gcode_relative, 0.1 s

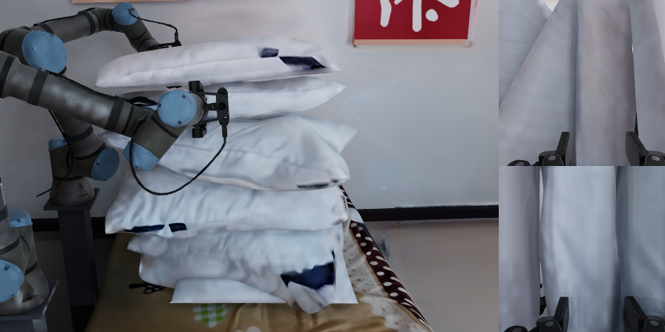R 476 -130 578, 19 94 -28, 4 -29 -96, 53. L 394 231 591, 48 -83 -29, 3 -32 95, 52. Camera 487 -1535 950, 7 93 -35, 100 -8 0

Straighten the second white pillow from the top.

T1 G91 G1 X-0.1 Y2.2 Z0.0 A0.0 B0.0 C0.0 S52.6
T2 G91 G1 X0.0 Y0.0 Z0.0 A0.0 B0.0 C0.0 S52.8
